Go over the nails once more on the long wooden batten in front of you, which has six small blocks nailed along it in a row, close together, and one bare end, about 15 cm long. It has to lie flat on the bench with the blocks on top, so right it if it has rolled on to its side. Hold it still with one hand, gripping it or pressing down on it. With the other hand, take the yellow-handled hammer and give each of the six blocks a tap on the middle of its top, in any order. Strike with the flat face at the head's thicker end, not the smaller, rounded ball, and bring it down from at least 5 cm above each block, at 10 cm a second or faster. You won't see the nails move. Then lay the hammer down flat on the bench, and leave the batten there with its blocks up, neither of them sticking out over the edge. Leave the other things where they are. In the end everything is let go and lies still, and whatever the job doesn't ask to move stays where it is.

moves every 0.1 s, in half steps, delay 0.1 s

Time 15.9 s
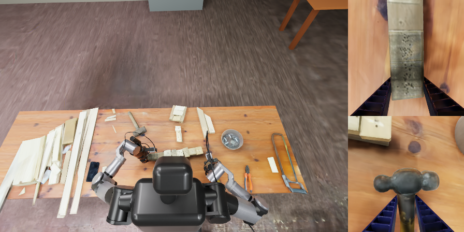C559 R563835338509589544594477526034e597763261 L442842358534594504512500401054e390770298

R502550500501498488490
R504532500
R508516504
R506510504
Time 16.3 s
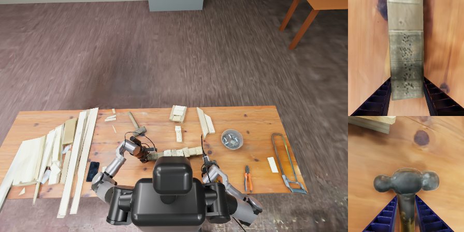C559 R563843337513589544593473527034e593768261 L442842358534594504512500401054e390770298

R506504504
R506502502
R506502500
R506502500
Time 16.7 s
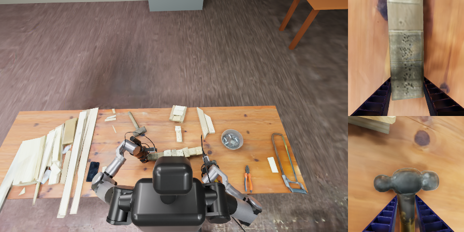C559 R563843338513589544592473527034e593768261 L442842358534594504512500401054e390770298

R506502500
R506502500
R506502498
R504502498
R504500498500500498514 L500500500500500500529
R504500498500500498514 L500498500500500500529
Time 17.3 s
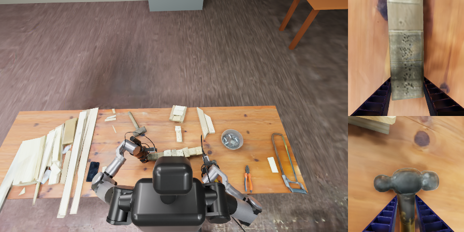C559 R563843338513588545592473527035e593768261 L442842358534594504512500401058e390769298

R502494494500502500519 L500492500500500500523
R500488492500502500509 L502484500500500500505
R497462488 L502456502e479474511
R493440484 L502430504e475464517
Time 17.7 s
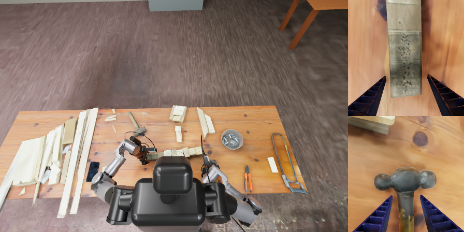C559 R563839337514588545592472526054e594767261 L441838357534594503513499401081e388767299

R492428496 L502420504
R494426506 L504416502
R495440516 L502434506
R497458518 L502454504
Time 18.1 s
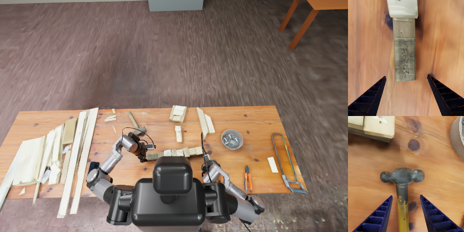C559 R562826337514589544592472527054e596765264 L441822358534594504512500401081e385762301

R499478510 L502478500
R500490504 L502492504
hold
hold
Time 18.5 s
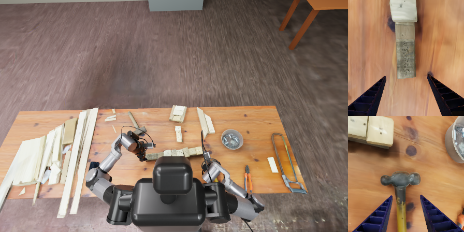C559 R561823338514588545592472527054e596765266 L441820358534594504512500401081e384760302

hold
hold
hold
hold
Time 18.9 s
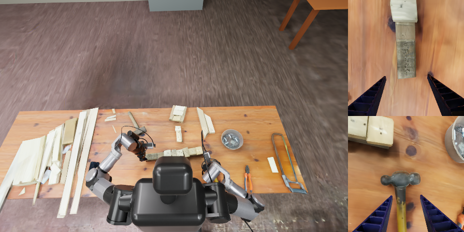C559 R561823338514588545592472526054e596765266 L441819358534594504512500401081e384760302

hold
hold
hold
hold
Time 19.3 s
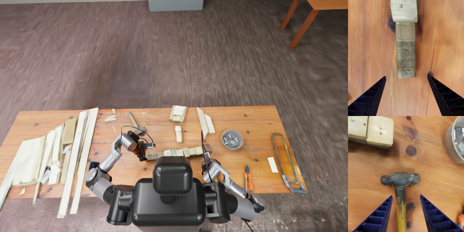C559 R561823338514588545592472526054e596765266 L441819358534594504512500401081e384760302

hold
hold
hold
hold
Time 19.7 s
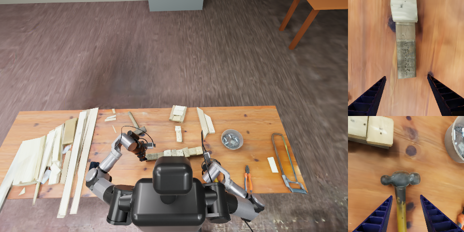C559 R561823338514588545592472526054e596765266 L441819358534594504512500401081e384760302

done
